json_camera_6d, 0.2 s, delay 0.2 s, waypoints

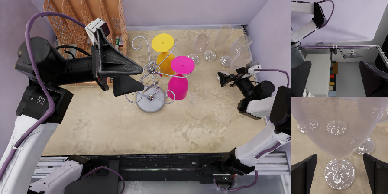R 420 -135 815, -35 -85 38, 93 -34 9, 87. L -18 -46 364, 99 -14 3, -1 -29 -96, 89. Camera 801, -1 -31 -95
{"right": {"position": [0.420, -0.135, 0.815], "rotation": [-0.054, -0.390, -0.919, 0.934, -0.344, 0.091], "gripper": 0.087}, "left": {"position": [-0.018, -0.046, 0.364], "rotation": [-0.143, -0.948, 0.286, -0.014, -0.287, -0.958], "gripper": 0.089}}

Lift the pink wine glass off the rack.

{"right": {"position": [0.420, -0.100, 0.794], "rotation": [-0.040, -0.415, -0.909, 0.935, -0.335, 0.112], "gripper": 0.088}, "left": {"position": [-0.018, -0.046, 0.363], "rotation": [-0.144, -0.947, 0.286, -0.014, -0.287, -0.958], "gripper": 0.089}}
